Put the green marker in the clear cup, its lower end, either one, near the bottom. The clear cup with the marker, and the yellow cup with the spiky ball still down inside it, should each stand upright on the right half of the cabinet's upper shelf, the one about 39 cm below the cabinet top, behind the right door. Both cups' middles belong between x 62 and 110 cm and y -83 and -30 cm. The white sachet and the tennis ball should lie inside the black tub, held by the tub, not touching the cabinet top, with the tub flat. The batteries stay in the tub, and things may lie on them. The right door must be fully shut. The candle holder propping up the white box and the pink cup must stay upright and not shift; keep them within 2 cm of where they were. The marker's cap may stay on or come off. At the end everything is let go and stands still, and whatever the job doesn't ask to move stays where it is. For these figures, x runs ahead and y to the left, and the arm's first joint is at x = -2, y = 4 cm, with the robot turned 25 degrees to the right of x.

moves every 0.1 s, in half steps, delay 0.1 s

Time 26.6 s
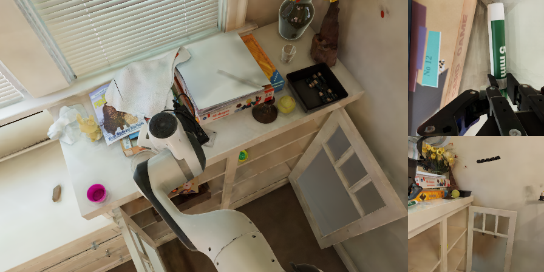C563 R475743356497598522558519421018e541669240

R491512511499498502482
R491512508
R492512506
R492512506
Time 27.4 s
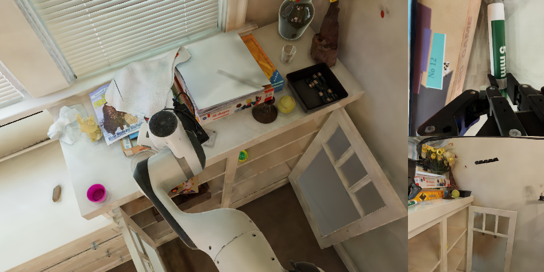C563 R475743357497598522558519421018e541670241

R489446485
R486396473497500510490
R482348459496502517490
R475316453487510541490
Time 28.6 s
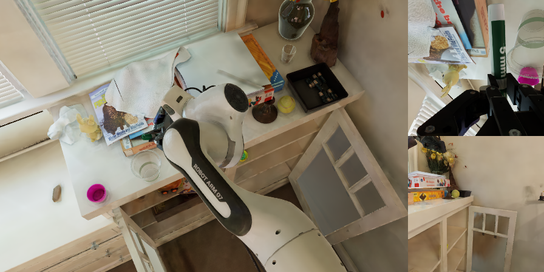C563 R459699349429569512507525403018e557645233

R434458426464546580490
R450462435470540566490
R467462443476532553490
R489466460487520531490
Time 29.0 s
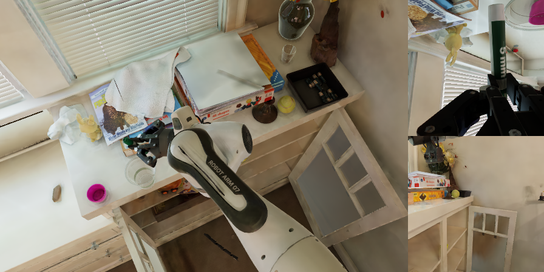C563 R447697342411542520480504402018e559640230

R503466471494510516490
R510466482501504508490
R512466486503502505490
R509468489
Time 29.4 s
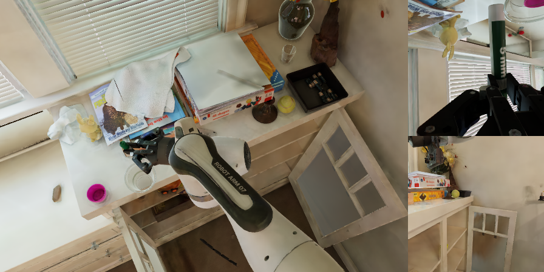C563 R447696340410537522476499403018e560638228

R507472488
R505474488
R503484490
R502492494
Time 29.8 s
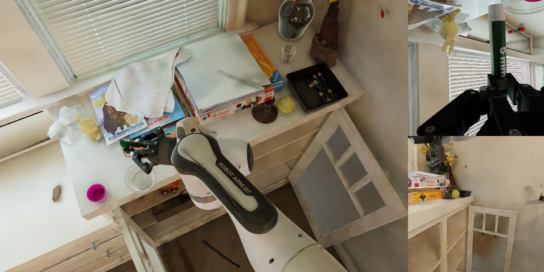C563 R448693338409535523475501403018e561637226

hold
R500504503
R499504504
R498502506
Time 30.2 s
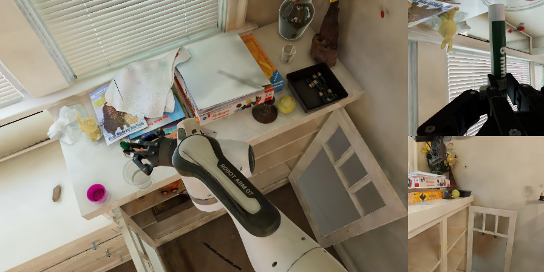C563 R448692338410536523475501403018e562636226

R496502505
R496502505
R496502505
R496500505
R496500505
R496502505
R496500505
R496500505
R496500505
R496500505
R496498505
R497498503
hold
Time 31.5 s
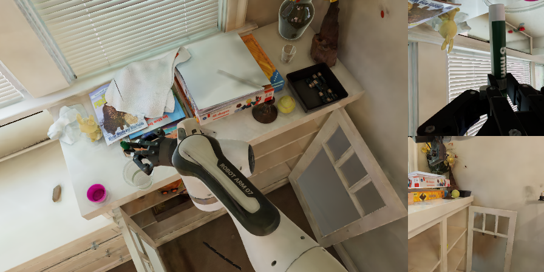C563 R448693338409535524475501403018e562636226

hold
hold
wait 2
R482500477499496502490
R465502458499492502490
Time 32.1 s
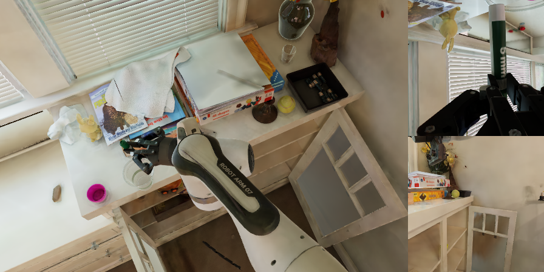C563 R448693338409535523475501403018e561637226

R472532453499490502490
R485566456500492500490
R509596468
R525614477
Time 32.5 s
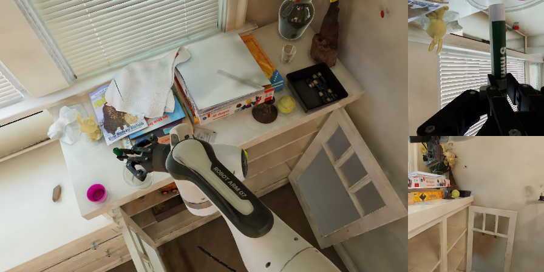C563 R443698333408534521478500402018e560638227

R525602482
R522584487
R516556487
R512536486
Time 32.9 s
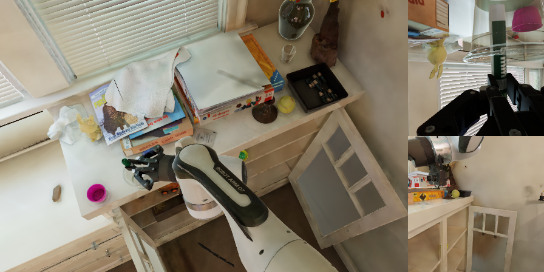C563 R446713333409535521478500402018e559640229

R509518486
R507506485
R507500485
R507498485
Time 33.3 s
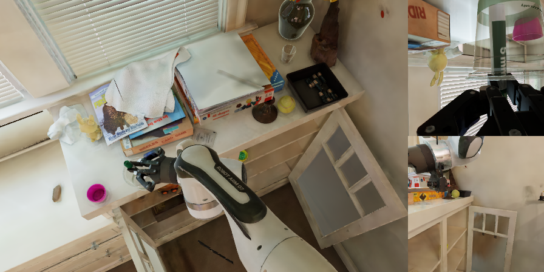C563 R446715333409535521478501402018e559641230

R507498485499496502514
R509500486499498502514
R509498489499498502514
R508498491500500500507
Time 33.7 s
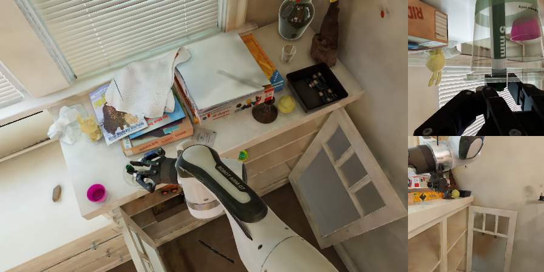C563 R446716332408535519479500402032e559641230

R506494492
R504494493
R502496494
hold
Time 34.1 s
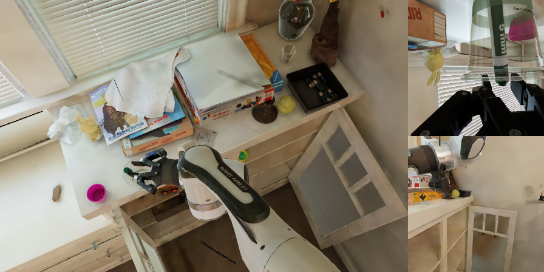C563 R447715331408534519480500402032e560640230

hold
R500504503
R499504504
R499502504
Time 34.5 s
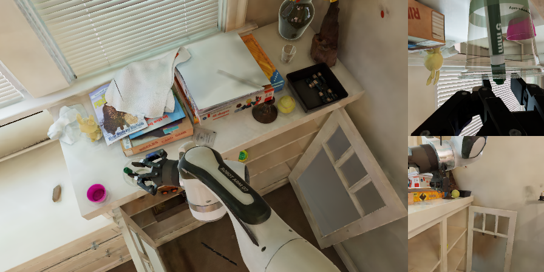C563 R447715331408535519479500402032e560640229

R499502504
R499502504
R499502504
R499502504
R499502504
R499502504
R499502504
R497502503
R497500503
R497500503
R497500503
R497500503
R497500503
R497500503
R497500503
R497500503
R497500503
R497502503
R499502502
R497502500
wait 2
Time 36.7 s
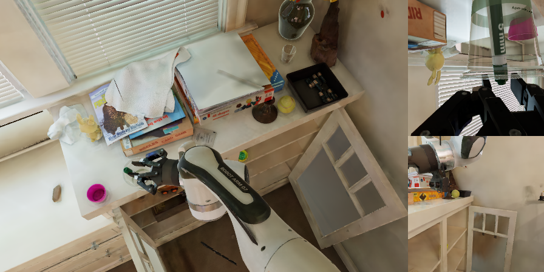C563 R447715331408535520479500402032e560640230

hold
R510482498
R519462495500500497500
R520462467506502474500
R521466437512502448500
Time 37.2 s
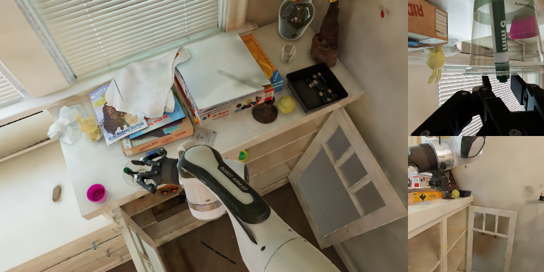C563 R447714332409536521479502402032e559639228

R514474415513504438500
R510480404513504441500
R517490423508504460500
R528504451502502476500
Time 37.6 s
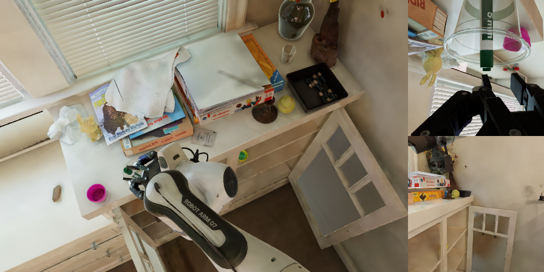C563 R444709323423558527480517404032e558635220

R539512475497502487500
R543516489496502492500
R537512490495500493500
R528506485497500495500
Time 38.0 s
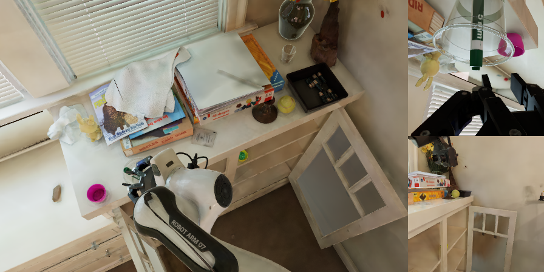C563 R447711322425560528479519404032e558633217

R521502481
R514498483
R507498488
R504498493
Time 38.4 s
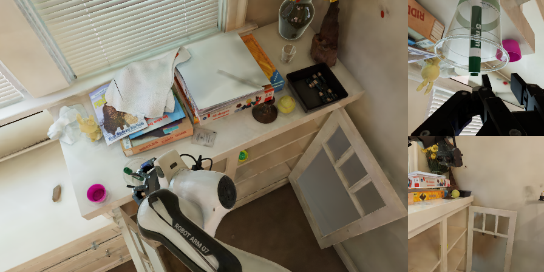C563 R449711320427562528479518404032e559631216

hold
R496502499
R493502502
R493502502
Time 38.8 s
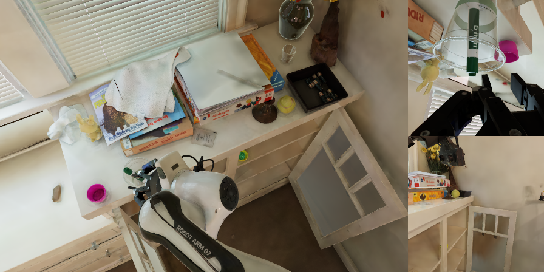C563 R450711319427562527480518404032e560631215

R495502503
R495502503
R496500505
R496500505
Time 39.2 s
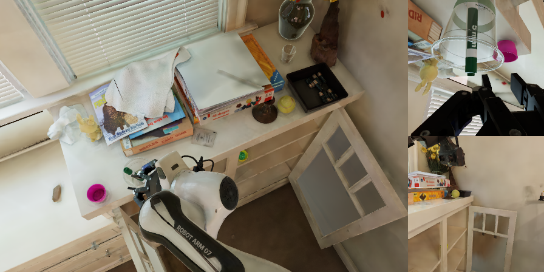C563 R450710319426562527480518404032e560631215

R496500505
R496500505
R496500505
R496500505
R496500505
R496500505
R496502505
R496502505
R497502503
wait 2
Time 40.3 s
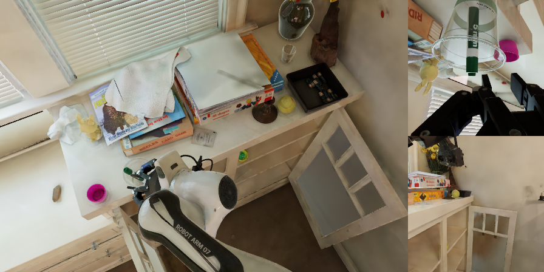C563 R449711320426562527480518404032e559631216

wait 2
R497512500
R494526500
R490542502
R486552504
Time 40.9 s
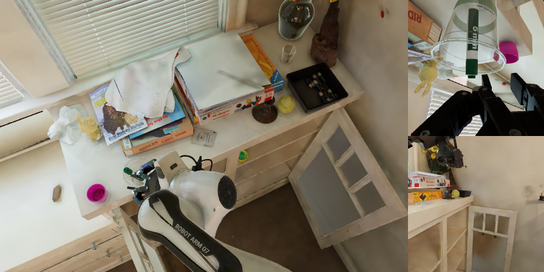C563 R449713319427563526480517403032e558632217

R488546505
R488536508
R492518509
R495506509
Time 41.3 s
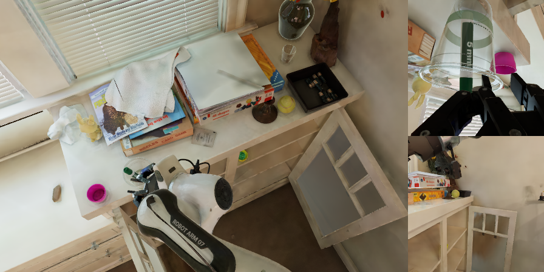C563 R447720319426563525482516403032e557634219

R498498506
R500496506
R499496504503502503468
R500498503502502501468
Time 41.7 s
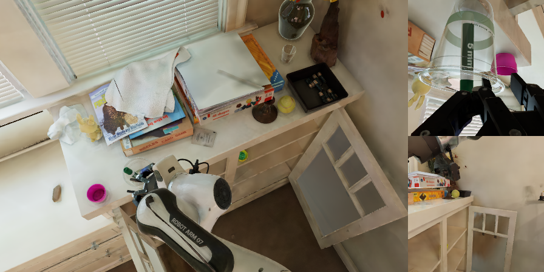C563 R447720320426563525481517403029e556635219

R500500503502502501471
R500500503502502501481
R500500500502502501490
R500502500500500500494
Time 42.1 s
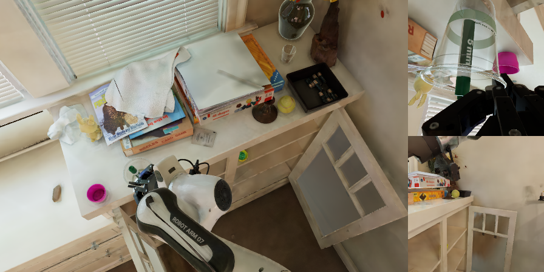C563 R447720320426562526480517404006e556635219

R500502500500500500494
R500502500500500500494
R500502500
R500502500
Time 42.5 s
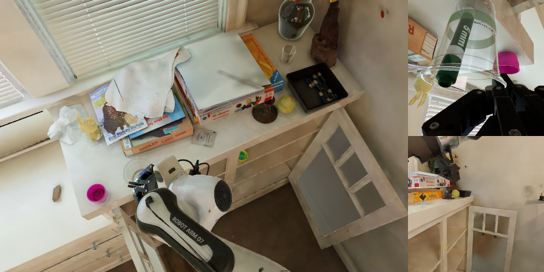C563 R447720320426562526480517404006e556635219

R506486492
R513472485
R547462466498504499494
R580454445498510499494
R628460419498516499494
R663468399497520500494
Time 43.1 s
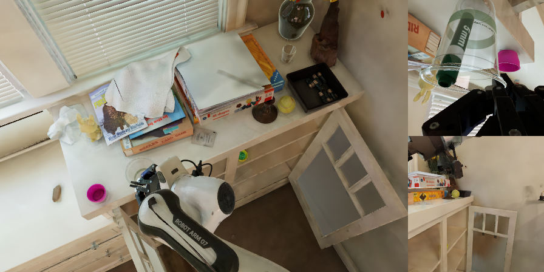C563 R452717319427561530476518405006e560631215

R678496412498520499494
R683522432497518497494
R675556472497518497494
R665580505498518499494
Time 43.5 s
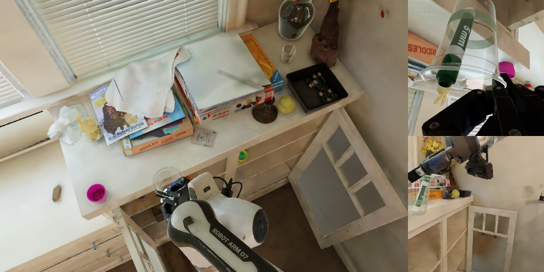C563 R475719312431561538465517408006e569624208

R656596532498518499494
R646602544500516500494
R637602552499516502494
R630604557499516502494
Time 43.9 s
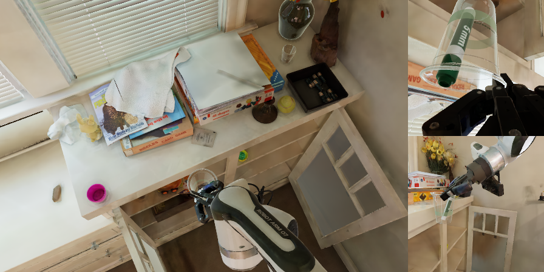C563 R498734318436563545455518412006e572625210

R627606560500516503494
R626606561500516503494
R626606564500516503494
R625604569500516503494
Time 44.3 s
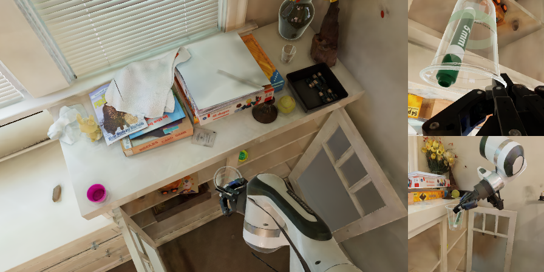C563 R518750327441563550447517417006e572629220

R624602573502518504494
R622602576502518504494
R622604579503518503494
R622606579502518501494
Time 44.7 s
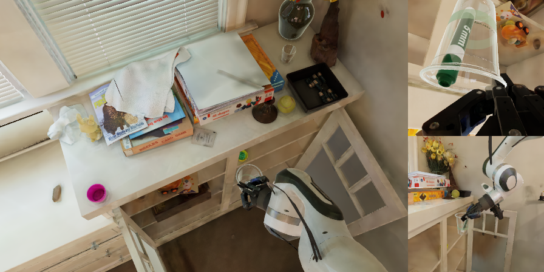C563 R537766337446563556440517422006e572637231

R615606586502518501494
R609608591502516501494
R587606605503514503494e470614585
R567608616503510503494e466630584
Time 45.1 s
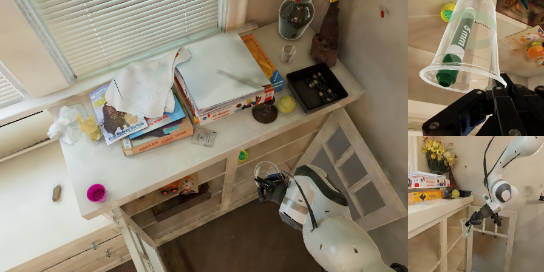C563 R555782348451563561433517428006e571649243

R537610633502508501494
R513610647
R491610660
R488610667
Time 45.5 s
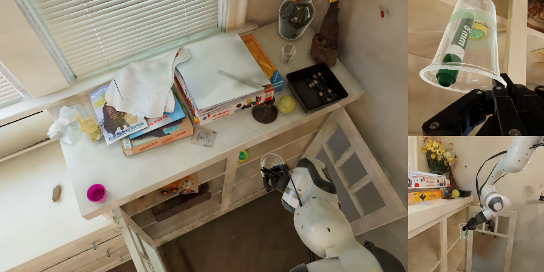C563 R559797365453561563430518431006e569668254

R482598658
R477582648
R463556634
R450534625
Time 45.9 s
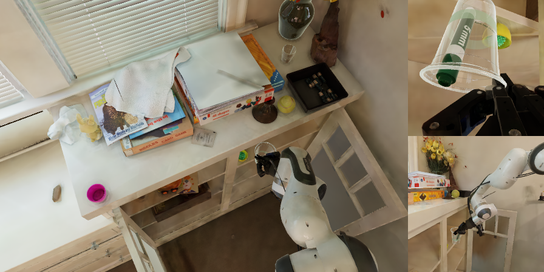C563 R557810384452561563430516431006e569692260

R448526605
R452524588
R463524563
R474524543
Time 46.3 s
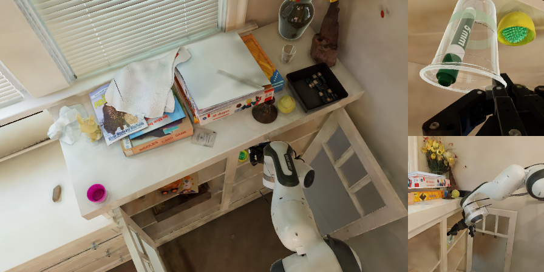C563 R551814395453562563429516431006e570711260

R483514530
R491502524
R494496516
R498496512
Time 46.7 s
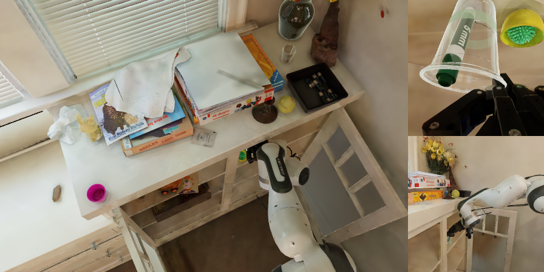C563 R549816398452561564429517431006e572720258

R498496509
R498496506
R498496506497498497520
R499496504498500499520
